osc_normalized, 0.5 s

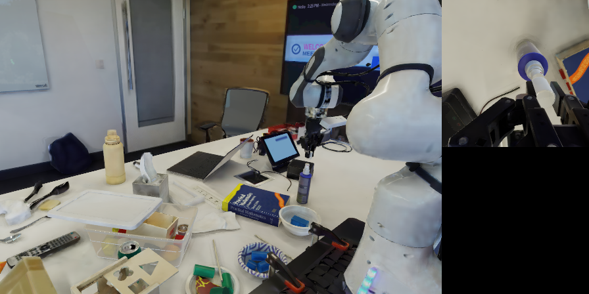R 491 470 231, 0 0 -100, -99 10 0, 23. Camera -559 -98 652, 64 69 -33, 74 -67 3

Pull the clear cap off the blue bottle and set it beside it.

[0.003, -0.015, -0.002, 0.000, 0.000, 0.000, 1.00]
